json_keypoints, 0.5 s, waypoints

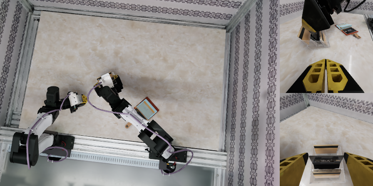R 339 62 111, 71 43 -56, 52 -85 1, 84. L 234 162 73, 35 -81 -46, -91 -40 1, 0. Camera 55 -150 1451, 18 2 -98, 11 -99 0
{"right": {"points": [254.4, 10.5, 178.7, 312.1, 106.2, 110.7, 366.5, 17.4, 111.6]}, "left": {"points": [191.1, 259.1, 128.4, 224.6, 157.5, 73.0, 242.9, 165.6, 72.8]}}

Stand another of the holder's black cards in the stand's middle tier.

{"right": {"points": [254.2, 7.8, 174.6, 311.1, 101.8, 105.1, 364.3, 17.4, 106.3]}, "left": {"points": [191.2, 259.1, 128.4, 224.6, 157.5, 73.0, 242.9, 165.6, 72.9]}}
